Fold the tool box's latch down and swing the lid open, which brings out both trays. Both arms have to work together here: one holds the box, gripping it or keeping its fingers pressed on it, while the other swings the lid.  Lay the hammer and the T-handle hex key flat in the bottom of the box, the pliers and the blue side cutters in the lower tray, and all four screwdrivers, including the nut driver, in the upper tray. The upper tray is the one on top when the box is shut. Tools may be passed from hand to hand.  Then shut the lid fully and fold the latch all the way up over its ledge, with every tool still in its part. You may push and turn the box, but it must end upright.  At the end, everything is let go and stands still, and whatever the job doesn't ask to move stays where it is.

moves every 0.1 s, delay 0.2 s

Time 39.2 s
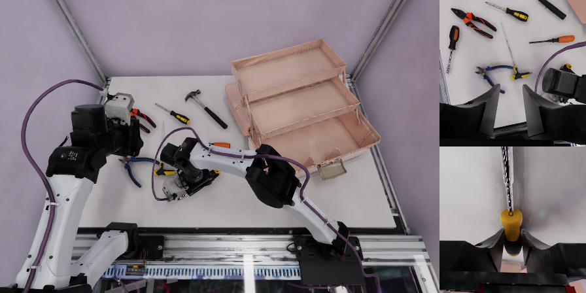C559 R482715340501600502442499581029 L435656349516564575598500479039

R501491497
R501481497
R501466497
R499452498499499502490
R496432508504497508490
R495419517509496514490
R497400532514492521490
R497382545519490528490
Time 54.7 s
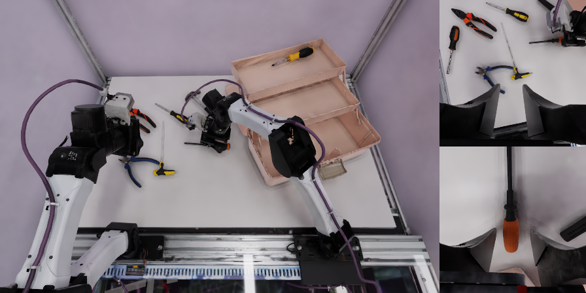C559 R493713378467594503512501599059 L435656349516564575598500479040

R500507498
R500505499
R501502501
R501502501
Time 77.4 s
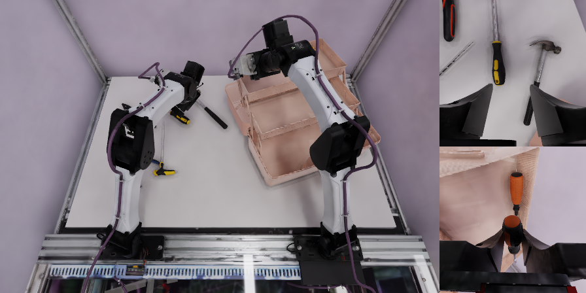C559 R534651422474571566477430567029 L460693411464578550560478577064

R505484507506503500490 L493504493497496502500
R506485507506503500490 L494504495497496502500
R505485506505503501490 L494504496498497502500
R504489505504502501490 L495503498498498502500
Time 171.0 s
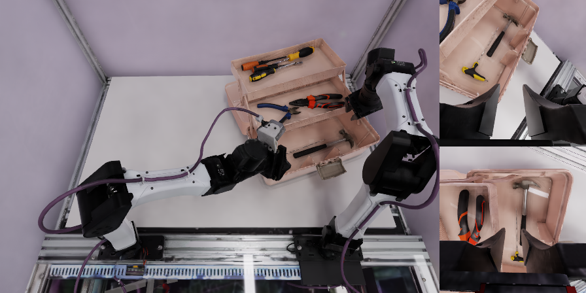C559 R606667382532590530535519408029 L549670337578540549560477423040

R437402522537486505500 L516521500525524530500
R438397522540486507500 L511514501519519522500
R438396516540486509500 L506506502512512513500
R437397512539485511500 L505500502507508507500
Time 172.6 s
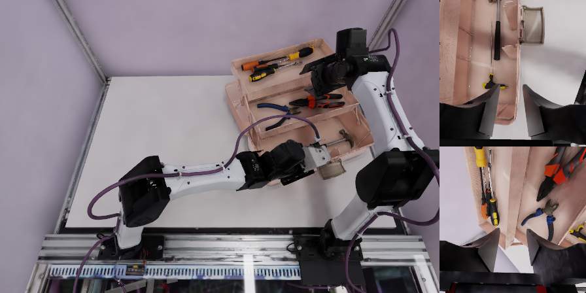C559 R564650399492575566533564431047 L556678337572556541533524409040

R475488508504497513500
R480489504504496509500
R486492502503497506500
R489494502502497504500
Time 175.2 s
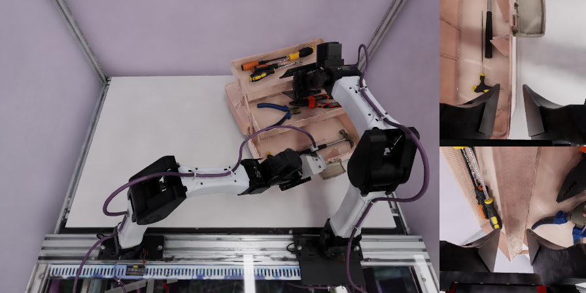C559 R552662409475571566523570433047 L558690337573557539531523408040

R502504502 L497506502
R501504502499501499460 L497504502500500500460
R501502501499501499460 L499500502500500500460
R501500500500501499463 L500499502500500499474
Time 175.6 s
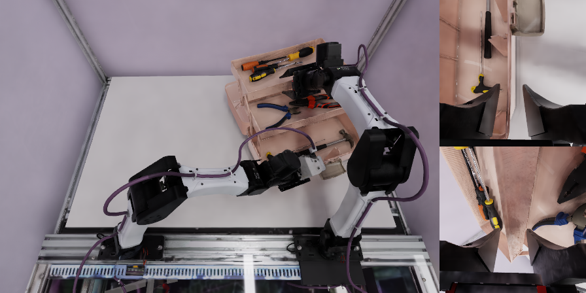C559 R552663409475571566523570432037 L557692337573556539530524408027

R500497503502501500477 L500500498499500500495
R500497503501501500477 L500500498500500500495
R500497503501501500477 L501500498500501500495
R501494500
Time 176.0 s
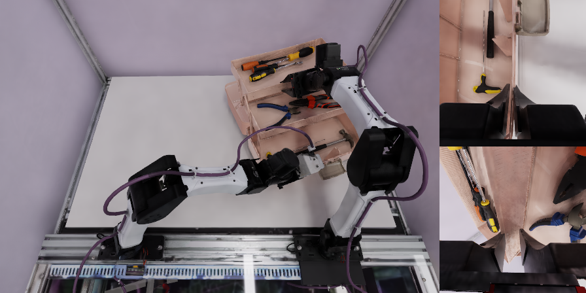C559 R553664408476572564523569431023 L557692338573556540532524408006

R503492496
R504489493 L501500497
R505487489 L501500497
R507484483 L501500497
R509481476
R511478470
R514475463
R514474457
R514474453
R515477451
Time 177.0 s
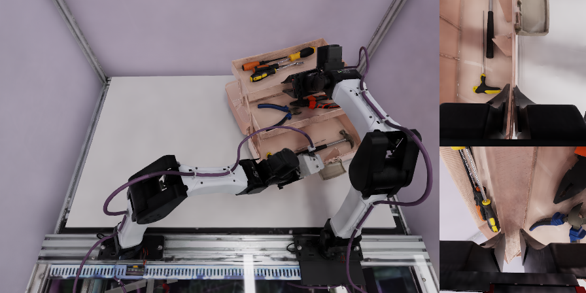C559 R554662406477570567523571433023 L557692338573556539531523408006

R515480451497499500490
R515484451497499501490
R515487452496499501490
R515491452496499501490
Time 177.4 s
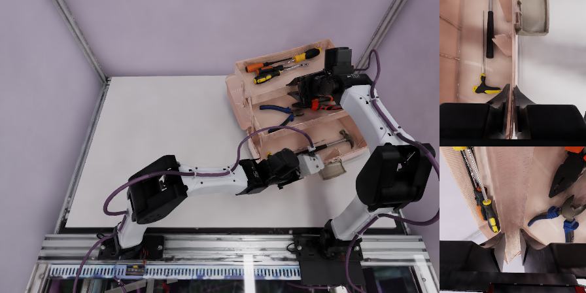C559 R556658399477570568523572434024 L557692338573556539531523408006

R515494453496499501490
R514497453496499501490
R514500453495499501490
R514503454495499501490
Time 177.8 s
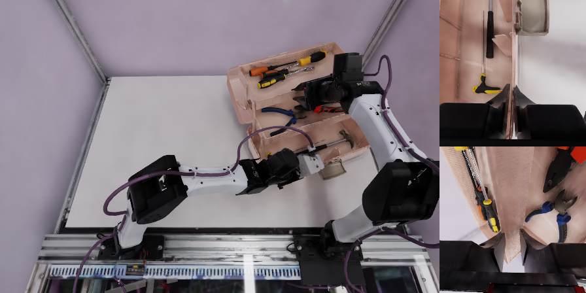C559 R559656391477569569523572435024 L557692338573556539531523408006

R514505455494499501490
R514508455494499501490
R513511456494499501490
R513514457494499501490
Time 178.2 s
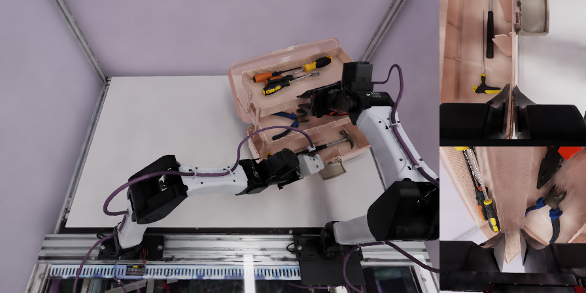C559 R562655382477569569523573435024 L557692338573556539531523408006

R512516458494499501490
R511517461494499501490
R510519463494499501490
R510520466494499501490
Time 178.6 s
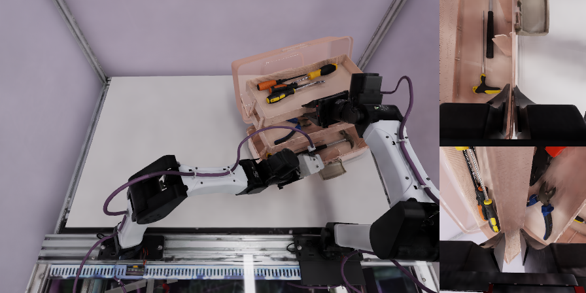C559 R565657374477568569523573435024 L557692338573556539531523408006

R509522467494499501490
R508523469494499501490
R508525470494499501490
R507524474494499501490
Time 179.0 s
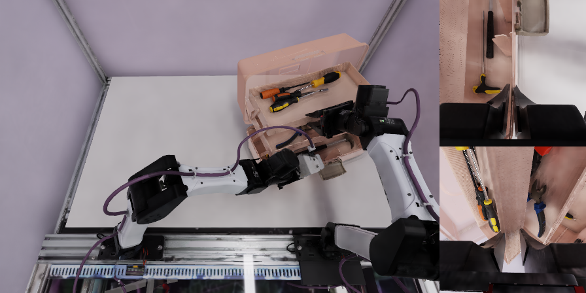C559 R567660367477569569523573435024 L557692338573556539531523408006

R505523477494498501490
R504522480495498501490
R503521482495498501490
R503521484496498502490
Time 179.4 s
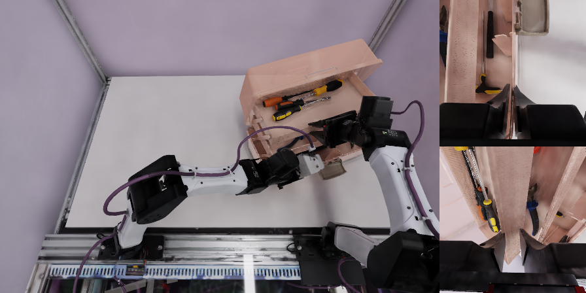C559 R569663362478570568523572434023 L557692338573556539531523408006

R502520486496498502490
R500515491498498502490
R498509497499498503490
R498502502501499504490
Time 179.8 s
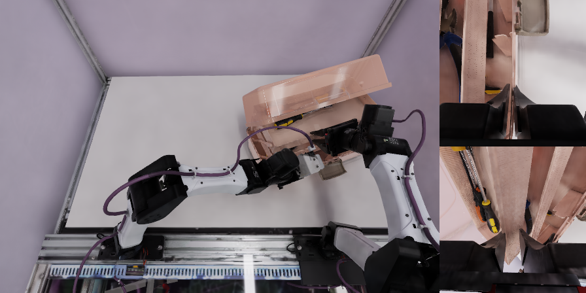C559 R571669356479573565524568431021 L557692338573556539531524408006

R496494507505499505480
R495492508505499505481
R495492508505499505481
R496491508505499505490
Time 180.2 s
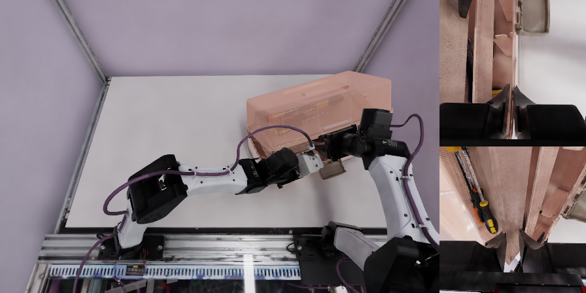C559 R572671355480576562525565428020 L557692339573556539531524408006

R496491508505499505490
R495492508505499505490
R495492508505499505490
R496491509506499505490
R496491508505499505490
R495491508505499505490
R496492506505499505514 L500500499500500500525
R497493504505499505500 L500500499500500500525
R498493502505499505507 L500500499500500500522
R499493499505499504500
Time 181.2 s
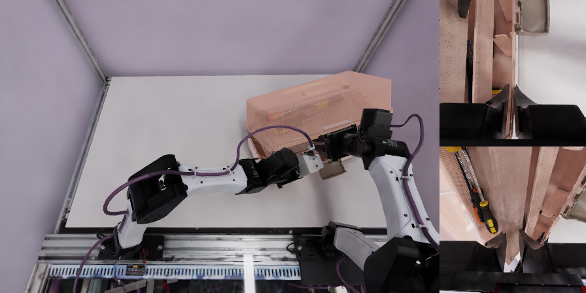C559 R572672355480576562525565428025 L557692338573556539530524408018

R499494497505499504504 L499499503
R500494494505499504506 L499499503
R500493493505499503511 L499492501
R500492493505499503507 L499486498
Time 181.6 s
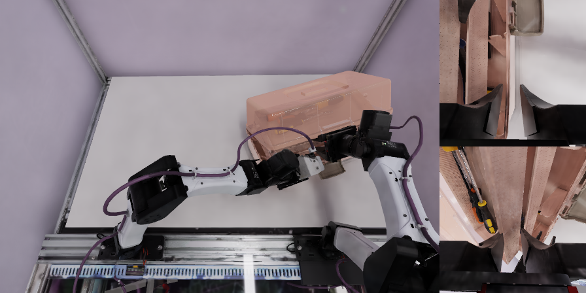C559 R571673354479575562523566428033 L557692337574556538529524408030

R503488494505498503507 L497472492
R505484496506498503500 L495458488
R507480497506497504500 L484444483497499498500
R507477498507496503500 L476431481496499496500
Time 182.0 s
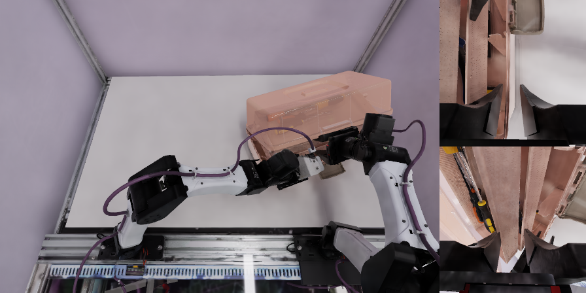C559 R573672353480574564522567429039 L556692337573557538529525407030

R507474499508496502505 L461428482494499494500
R508471500508496502505 L447437482492499495500
R508476500508495502496 L438455482489500498500
R509480500509495502500 L436469482487500500500
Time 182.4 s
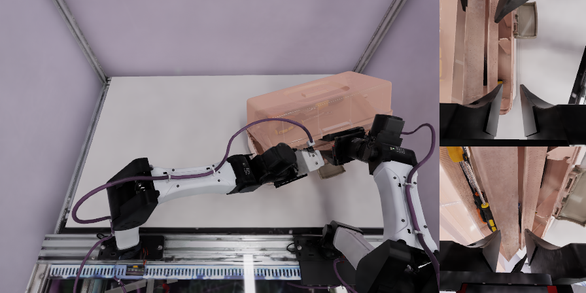C559 R577671353479573565519568429043 L549672332576553538530522407030

R510487500509494502491 L444478486487500501500
R510491499509494502500 L451484485488500502500
R509495499508494502491 L464490485490501502500
R508498499508494502494 L472495487491501503500
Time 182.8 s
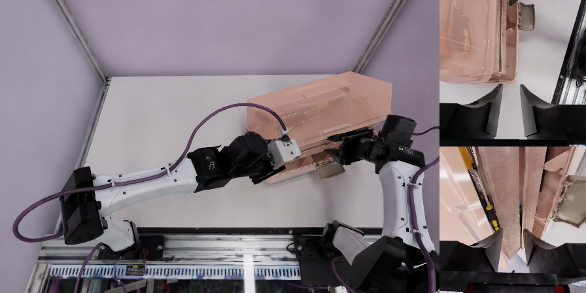C559 R581669353479571567518570431035 L534661329577553535531516406030

R506505498508493502484 L481501490492500503500
R505510497508494502488 L487504493493500503500
R505513498509494502482 L490503494494500502500
R504513499510494502490 L492502495495500501500
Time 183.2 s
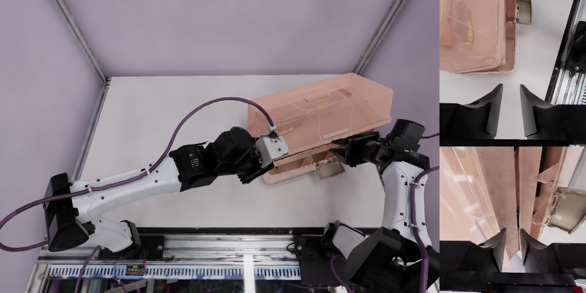C559 R585672352479569569517572433017 L527659327577555532530512405030

R503511500511494501493 L492500495496499501500
R501511499511493501500 L493500496496499501500
R500511499511493501496 L493499496497499501500
R500511499511494501500 L495499497
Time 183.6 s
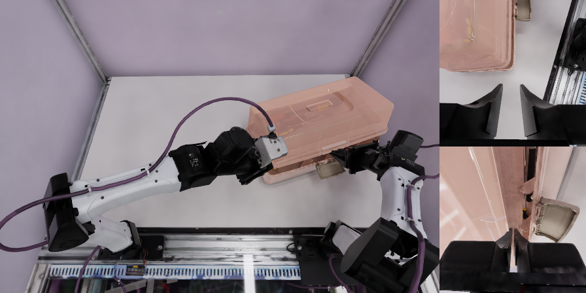C559 R587680351478567571516574435003 L527659326577557530530510405030

R499510499510494501500 L500495504498498500500
R498507499509494501500 L505492510497496501500
R497504499509494501500 L512485522495491502500
R497504498509495501500 L521477532493488502500
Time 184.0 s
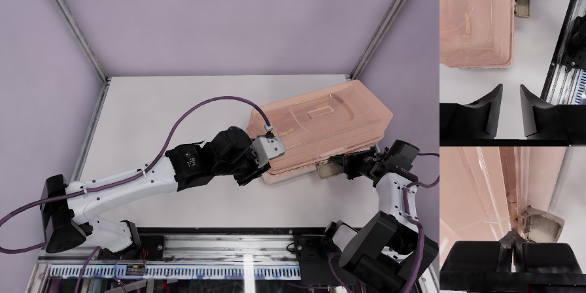C559 R588686350477564573516577438000 L524659326575559530532508405030

R496501498508495501500 L528477538493486502470
R496499497506495501500 L527485539492486504470
R499498492504496500500 L530496533494489505481
R501496486503496500500 L534503529496492505500
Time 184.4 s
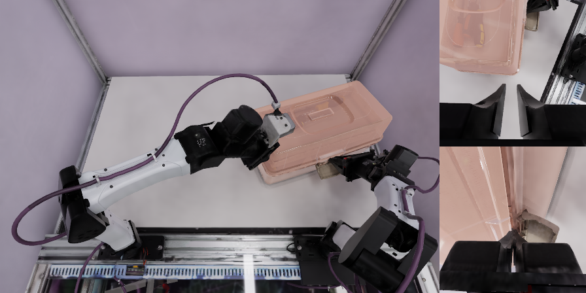C559 R589687350475560576515580441000 L532650336573560534542501409000

R502494479502496500500 L538509526498495504500
R501493473501495501500 L540511525499496504500
R498491469500494501500 L534513521500497503500
R497489468500493501500 L528515518501498502500
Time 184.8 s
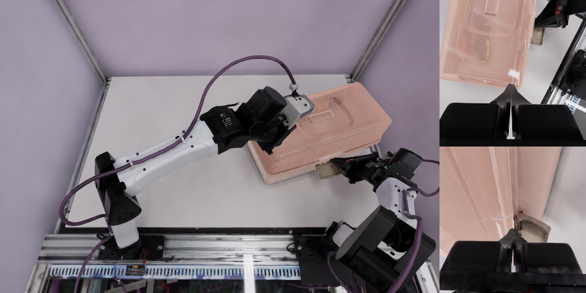C559 R592688348478561576516579441000 L542650343570563534546498411000

R498489463499493501500 L516520511502498502500
R500490457498493501500 L511521509
R497502460498493501500 L509520507503498500500
R492512466498492501500 L509522507503499499500
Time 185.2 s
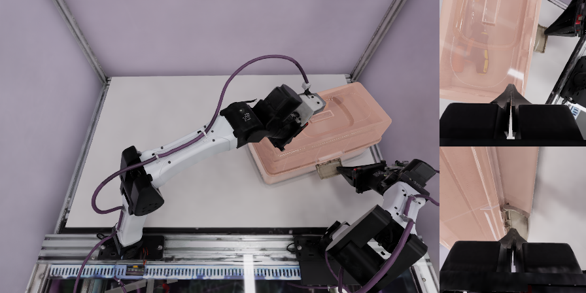C559 R596688338480565574516576437000 L549655347568565534547497412000

R485524480499491503500 L509514506503499499500
R483533489499492503500 L508507506504499498500
R484532494500494504500 L506507504
R490524498502496501500 L505507504
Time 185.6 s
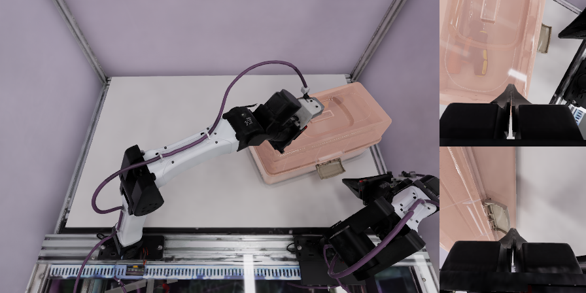C559 R597693331479568570519573435000 L549659347568565534547497412000

R495511501503496499500 L503508503
R495504500503497499500 L503508503
R494500499502497501500 L502507504
R491499497502497503500 L500508503
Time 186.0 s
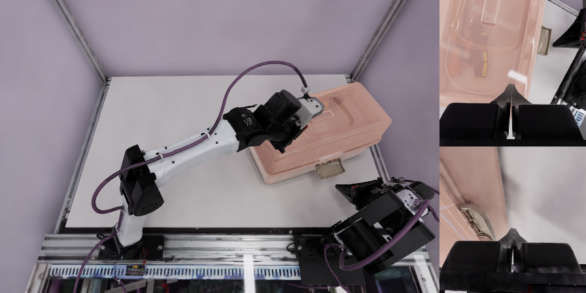C559 R596701331478569569520573434000 L550659348569563536548498412000

R490499496501497504500 L500507502
R489499496501497504500 L500508501
R489499496501498504500 L500507500
R490498497501498504500 L500507499
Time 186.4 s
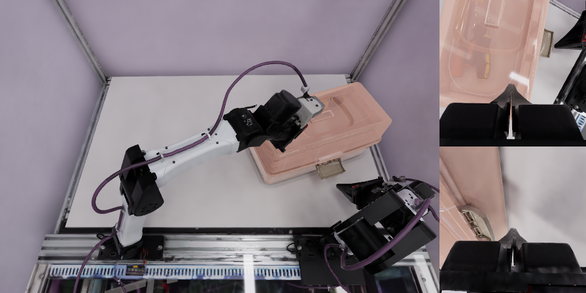C559 R597701331479569569521573435000 L550659349569562538549499413000

R492498498501499504500 L500507499
R496496500 L500507499
R498497501 L500507499
R500498501 L500507499
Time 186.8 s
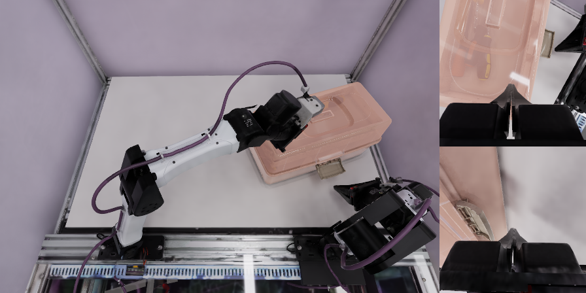C559 R594701330475568569520573435000 L550659349568562538549499413000

R501498501 L500507499
R501499501 L500507499
R502499501 L500506499
R502499501 L499506499
